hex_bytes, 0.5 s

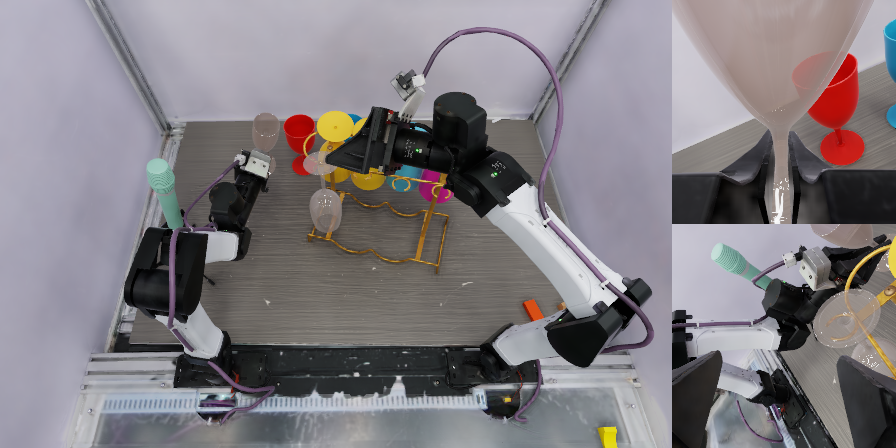R 5 547 445, -89 18 42, 41 70 58, 86. L -191 760 628, 31 -15 94, 92 31 -25, 8. Camera 965, -2 87 50, 100 2 0

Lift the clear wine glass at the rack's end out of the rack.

7B285587272E8505D60005087BB8AE9626936D6FF1
